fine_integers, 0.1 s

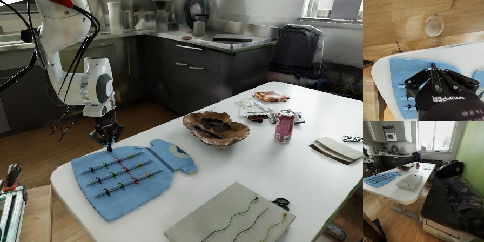R 342 427 20, 1 1 -100, 97 23 1, 1. Camera 277 -510 572, 32 84 -44, 93 -36 0
34247,42708,1961,19466,24629,160,56

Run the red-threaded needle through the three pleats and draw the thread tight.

34534,43194,1962,19629,24606,-99,0
